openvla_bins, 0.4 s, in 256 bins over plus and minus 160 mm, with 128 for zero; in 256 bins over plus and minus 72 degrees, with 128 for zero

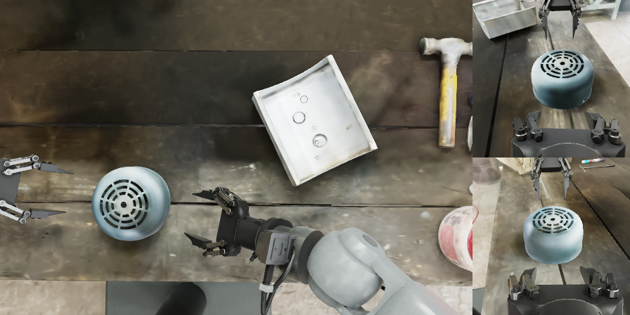R -78 102 742, -73 -12 67, 19 -98 3, 71. L -313 63 755, 78 16 61, -17 98 -3, 71. Camera 804, -4 -4 -100

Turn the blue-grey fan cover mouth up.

98 124 154 128 128 128 201 158 134 151 128 128 128 201
